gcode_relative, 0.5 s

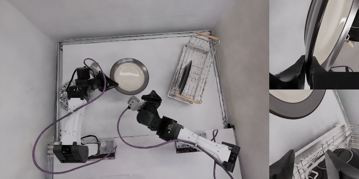R 291 -36 282, 84 14 -52, 53 -47 71, 41. L 372 151 241, 34 -68 -65, 30 -58 76, 6. Camera 194 55 1031, 17 -1 -98, -7 -100 0

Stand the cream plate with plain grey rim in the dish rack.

T1 G91 G1 X-11.6 Y45.2 Z-7.6 A-12.3 B-3.6 C11.6 S41.9
T2 G91 G1 X0.1 Y0.4 Z-0.2 A0.1 B-0.1 C-0.1 S0.0
